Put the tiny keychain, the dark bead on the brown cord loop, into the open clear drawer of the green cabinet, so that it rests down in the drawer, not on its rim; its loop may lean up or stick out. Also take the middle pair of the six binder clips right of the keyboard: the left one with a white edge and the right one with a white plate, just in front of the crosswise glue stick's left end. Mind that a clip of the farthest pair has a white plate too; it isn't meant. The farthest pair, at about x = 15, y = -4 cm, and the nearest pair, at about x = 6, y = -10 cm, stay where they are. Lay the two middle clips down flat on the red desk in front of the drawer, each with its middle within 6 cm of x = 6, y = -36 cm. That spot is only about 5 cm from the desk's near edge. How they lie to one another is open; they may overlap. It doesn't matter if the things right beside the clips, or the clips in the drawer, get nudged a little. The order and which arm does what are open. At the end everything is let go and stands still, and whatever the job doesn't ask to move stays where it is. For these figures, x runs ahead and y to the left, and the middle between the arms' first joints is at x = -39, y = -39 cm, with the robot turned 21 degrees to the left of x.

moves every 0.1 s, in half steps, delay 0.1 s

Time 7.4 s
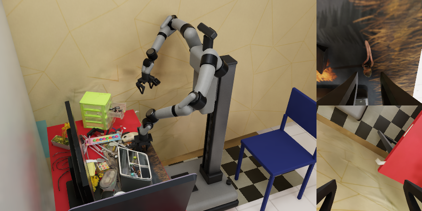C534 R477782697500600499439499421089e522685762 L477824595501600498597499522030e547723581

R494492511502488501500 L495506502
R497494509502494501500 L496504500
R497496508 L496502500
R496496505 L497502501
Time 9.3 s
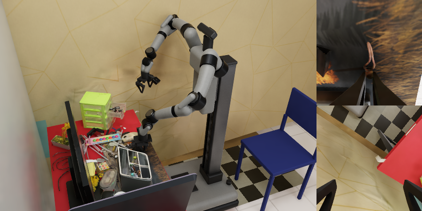C534 R476781699500600499443500418089e523684762 L475824595500600498597500522009e547724581

L503502503
L503502503
L503502503
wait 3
L499468502
L497436503
L483404517497506501500
L468390522496510505500
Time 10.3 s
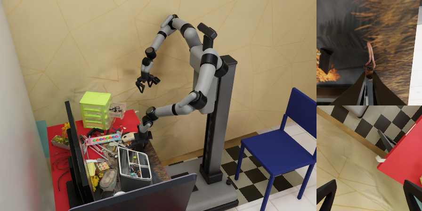C534 R476781699500600499443500418089e523684762 L475818597500600499598500521009e547721580

L459402549498512506500
L453418564499512504500
L453442568499512502500
L455458571499512504500
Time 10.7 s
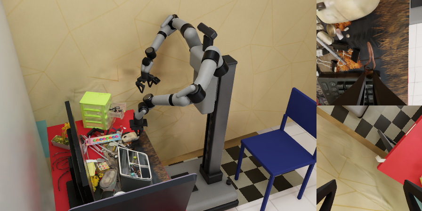C534 R476781699500600499443500418089e523684762 L468801606498600498599502514009e544712581

L457464559499508504500
L471474532
L470474529497504503500
L461468541497506503500
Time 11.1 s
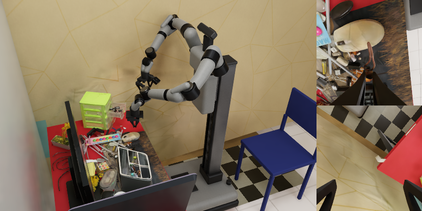C534 R476781699500600499443500418089e523684762 L462797619497600500600503507009e538712586

L453462551498508506500
L466468541500506504500
L468470535499506504500
L462470539497506503500
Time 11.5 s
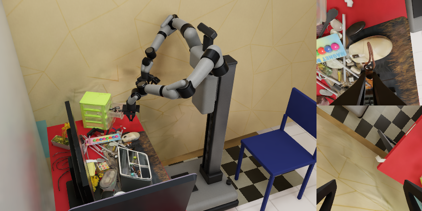C534 R476781699500600499443500418089e523684762 L456792628495600500600505502009e533712591

L454462549499506504500
L468468546500506504500
L470472542499508504500
L463472544497506503500
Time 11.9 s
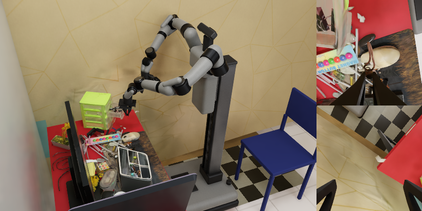C534 R476781699500600499443500418089e523684762 L450788637494600500600506498009e528711597

L455468552499506504500
L467470548500508504500
L470480546499508504500
L462490546497506503500
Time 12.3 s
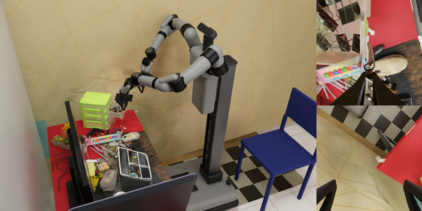C534 R476781699500600499443500418089e523684762 L443785646492600500599508493009e523711605

L455490554499506504500
L475488550501508503500
L483504541499506502500
L478518526497504501500
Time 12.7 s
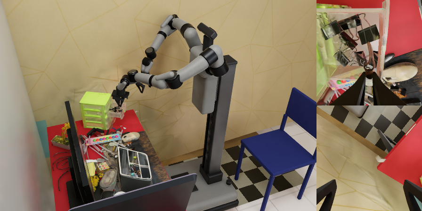C534 R476781699500600499443500418089e523684762 L437784655490599500599510489009e519712614

L484516515
L493514514
L493518506
L495522502
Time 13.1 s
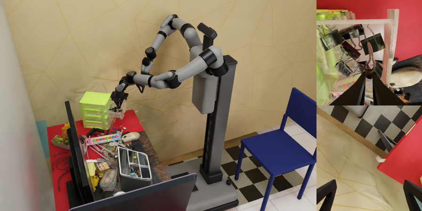C534 R476781699500600499443500418089e523684762 L435789657491600499599509487009e517714619

L496512499
L494506498
L494506500
L494510498
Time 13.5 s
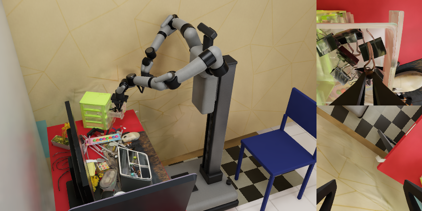C534 R476781699500600499443500418089e523684762 L435793657491600499599509487009e517716620

L494510498
L494508500
L496506500
L494500500
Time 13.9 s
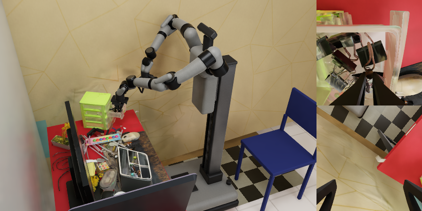C534 R476781699500600499443500418089e523684762 L435797657491600499599509487009e517718621

L494496498
L494494498
L494492498
L494492498
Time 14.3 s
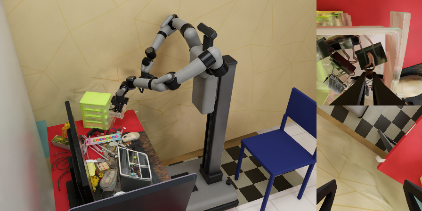C534 R476781699500600499443500418089e523684762 L435797657491600499599509487009e517718622

L494492498
L494494498
L496496499
L496496499
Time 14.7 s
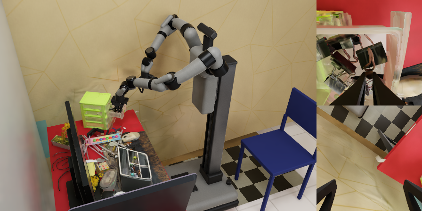C534 R476781699500600499443500418089e523684762 L435797657491600499599509487009e517718622

hold
hold
hold
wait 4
L500500500500500500512
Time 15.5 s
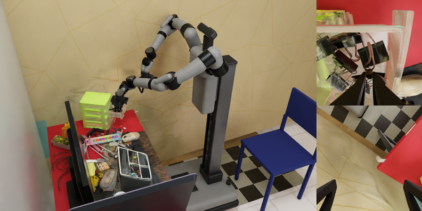C534 R476781699500600499443500418089e523684762 L434796657490600499599510487009e517718622

L500500500500500500512
L500500500500500500508
hold
hold
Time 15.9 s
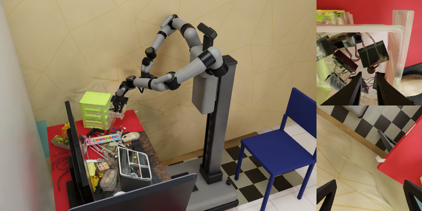C534 R476781699500600499443500418089e523684762 L434796657490600499599510487019e517718622

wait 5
L500468500
L500438500
L505438487504492501500
L508460462506480500500
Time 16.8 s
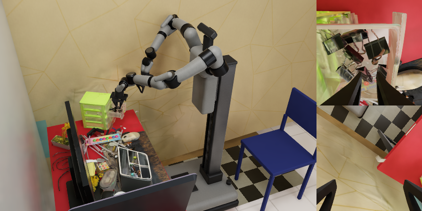C534 R476781699500600499443500418089e523684762 L434788658488599500599512487019e517715619

L512490432506468500500
L511504423508462501500
L512508428510462502500
L514512433510464502500
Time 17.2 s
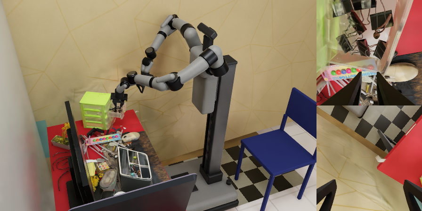C534 R476781699500600499443500418089e523684762 L435785646486599502599514510019e520714611

L515518435510464502500
L516522433510464502500
L517526438510464502500
L516530440511462500500
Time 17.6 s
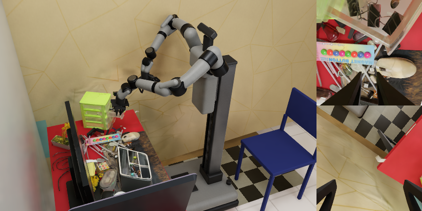C534 R476781699500600499443500418089e523684762 L437787631482598504591515540019e524718602

L515536442511464500500
L514540444510464502500
L516544444510464502500
L516544446513464500500
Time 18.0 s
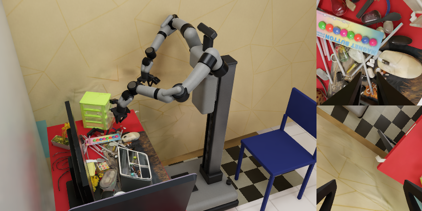C534 R476781699500600499443500418089e523684762 L438792621478597505578514561019e528724598

L516544446513464500500
L516544446510464502500
L516544451510464502500
L515544452513464500500
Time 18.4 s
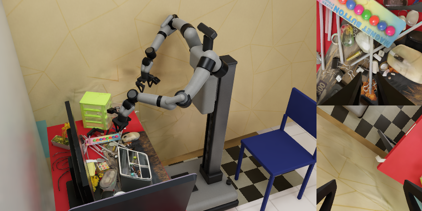C534 R476781699500600499443500418089e523684762 L439799608474596505559512580019e531733596

L514544450513464500500
L514544450510464502500
L514534473507480498500
L512532485509484499500
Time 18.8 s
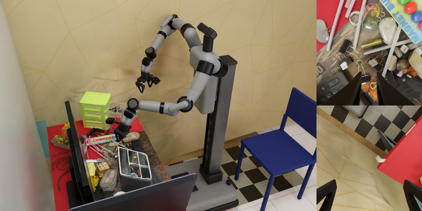C534 R476781699500600499443500418089e523684762 L441806596470595504536508593019e534740596

L505524481510480502500
L509526471506478500500
L510524489505488498500
L507522498504494500500
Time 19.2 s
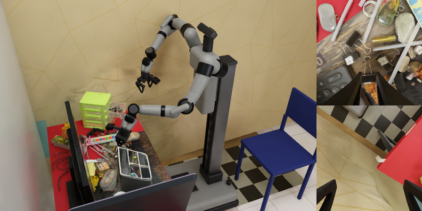C534 R476781699500600499443500418089e523684762 L441810591468595503524505597019e535744598

L502520501504494501500
L504524495504492500500
L505522498504494500500
L503516499
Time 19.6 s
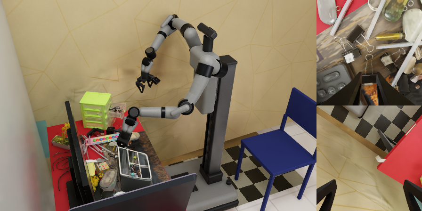C534 R476781699500600499443500418089e523684762 L442813589468595504519503598019e535745599

L501516498502498501500
L501518496503496499500
L503516497503496499500
L502508501
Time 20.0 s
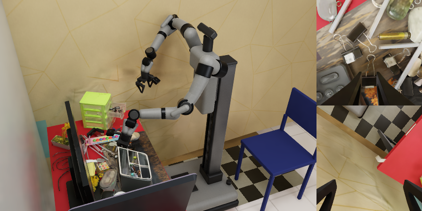C534 R476781699500600499443500418089e523684762 L443816588469595504516501599019e535746600

hold
hold
hold
hold
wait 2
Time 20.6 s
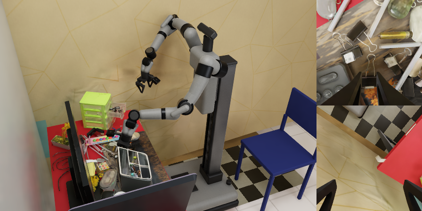C534 R476781699500600499443500418089e523684762 L443817588469595505516501599019e535746600

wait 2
L497508501500502500507
L497516503500506500507
L499520502
L500514500
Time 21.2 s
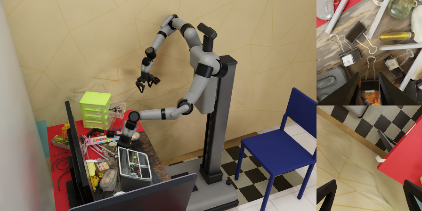C534 R476781699500600499443500418089e523684762 L443820588468595505517501598025e534746601

L499510504
L499510504
L500512500
L500512500
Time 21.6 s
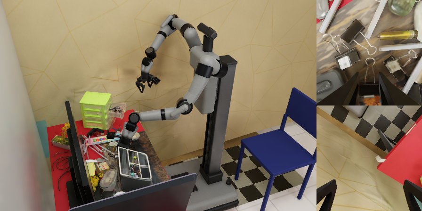C534 R476781699500600499443500418089e523684762 L442822589468595505518501598025e534746602

L500512500
L497510501
L500506500
hold
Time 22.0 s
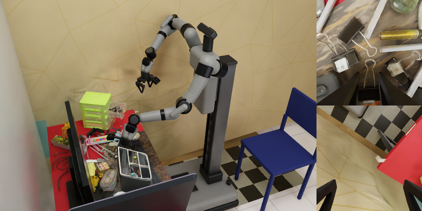C534 R476781699500600499443500418089e523684762 L442824589468595505518501598026e533746603

hold
hold
L501500498500502500482
L501502498500502500482
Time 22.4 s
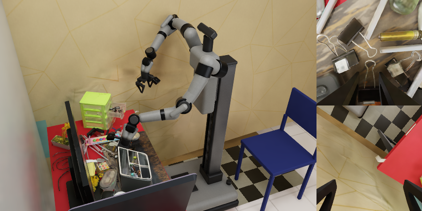C534 R476781699500600499443500418089e523684762 L442824589468595505519501598021e533746603

L502502501500502500493
L504502501
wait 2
L502502501500500500504
hold
L502480501
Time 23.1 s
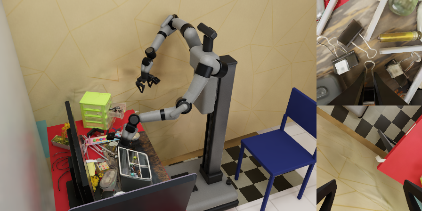C534 R476781699500600499443500418089e523684762 L442824589468594505519501598012e533746602

L500458500
L498434506499506502500
L500420511497512503500
L505434532497518503500
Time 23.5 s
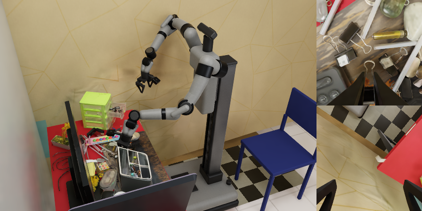C534 R476781699500600499443500418089e523684762 L442814592468594506524501597012e536746598

L513456545497524503500
L517470553497524501500
L520484554497520501500
L518494560497520503500
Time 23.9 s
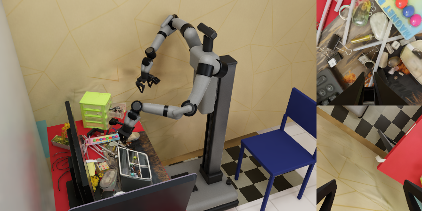C534 R476781699500600499443500418089e523684762 L445807601467594509538504592012e540745594

L519500569499522504500
L513500541499512502500
L510496538497512501500
L513496552495518502500
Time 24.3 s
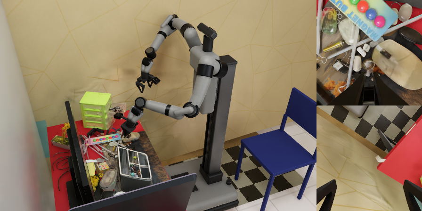C534 R476781699500600499443500418089e523684762 L448807612468594513550505587012e543747593

L515494569497522503500
L506492541499514504500
L506492541497514503500
L509492557496518505500
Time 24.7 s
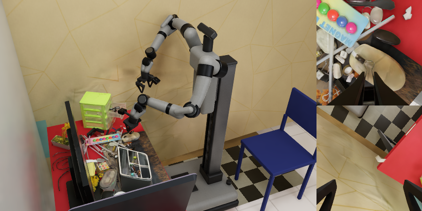C534 R476781699500600499443500418089e523684762 L453808624470594516561506579012e543747593

L512492571496522505500
L502490541498514506500
L501488543498514506500
L504488557496520505500
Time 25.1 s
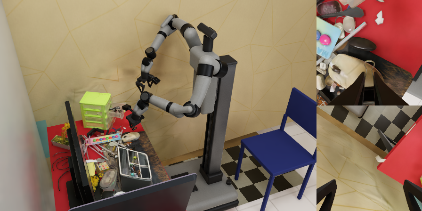C534 R476781699500600499443500418089e523684762 L456808634471594518569508572012e543747594

L511490574496524505500
L501486549498514506500
L500488545500514506500
L504492557498520506500
